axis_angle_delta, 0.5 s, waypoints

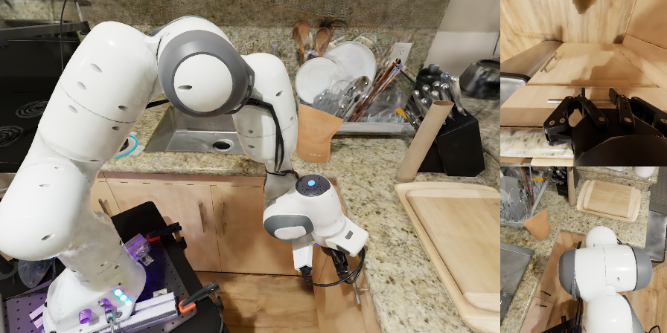R 533 -285 59, 31 -25 -92, 61 79 0, 59. Camera 83 -461 764, 45 63 -64, 82 -58 0

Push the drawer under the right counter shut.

position: -4.0 3.4 5.1; rotation: -0.45 -0.88 -0.18 0.6; gripper: 8.8
